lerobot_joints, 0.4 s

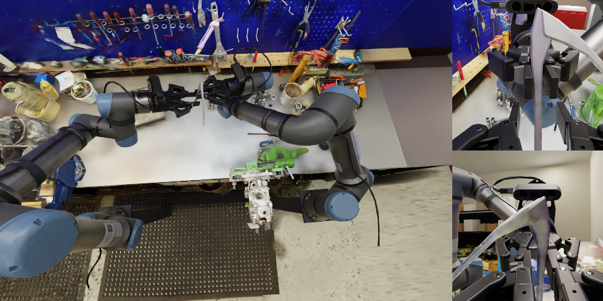R joints -48 -138 -76 60 152 23, 461 31 386, -28 94 21, 96 28 -1, 17. L joints -103 -98 -118 -3 33 31, 457 48 359, 22 -91 -34, -97 -25 4, 38. Camera 68 -29 995, 26 -4 -96, -8 -100 2
{"right_j1.pos": -48.1, "right_j2.pos": -138.3, "right_j3.pos": -75.5, "right_j4.pos": 60.3, "right_j5.pos": 152.2, "right_j6.pos": 23.0, "right_grip.pos": 20, "left_j1.pos": -103.2, "left_j2.pos": -97.8, "left_j3.pos": -117.6, "left_j4.pos": -3.1, "left_j5.pos": 32.9, "left_j6.pos": 30.8, "left_grip.pos": 44}

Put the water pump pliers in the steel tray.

{"right_j1.pos": -48.1, "right_j2.pos": -138.3, "right_j3.pos": -75.5, "right_j4.pos": 60.3, "right_j5.pos": 152.2, "right_j6.pos": 23.0, "right_grip.pos": 0, "left_j1.pos": -103.5, "left_j2.pos": -98.3, "left_j3.pos": -117.4, "left_j4.pos": -2.6, "left_j5.pos": 33.1, "left_j6.pos": 30.4, "left_grip.pos": 43}
